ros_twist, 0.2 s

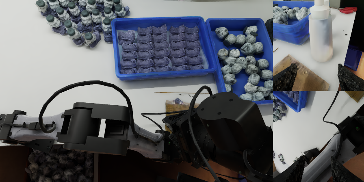R 110 -94 256, 24 49 -84, -58 -62 -53, 42. L 210 -283 35, 69 -65 -31, -70 -71 -7, 65. Camera -3 -3 700, 36 2 -93, 30 -95 9

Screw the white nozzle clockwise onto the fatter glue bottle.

right_twist: {linear: {x: 0.000, y: 0.000, z: 0.000}, angular: {x: 0.00, y: 0.00, z: 0.00}}
right_gripper: {position: 0.043}
left_twist: {linear: {x: 0.001, y: 0.006, z: -0.027}, angular: {x: 0.08, y: 0.01, z: 0.02}}
left_gripper: {position: 0.066}
